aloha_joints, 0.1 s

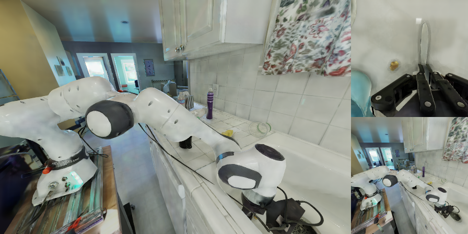R joints -41 76 -3 -54 3 129 -130, 551 -515 15, -2 1 -100, -100 5 2, 8. Camera 215 -601 585, 46 80 -38, 85 -52 -7
[-0.717, 1.321, -0.050, -0.950, 0.047, 2.255, -2.277, 0.10]

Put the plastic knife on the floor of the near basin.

[-0.710, 1.338, -0.056, -0.928, 0.064, 2.270, -2.280, 0.00]
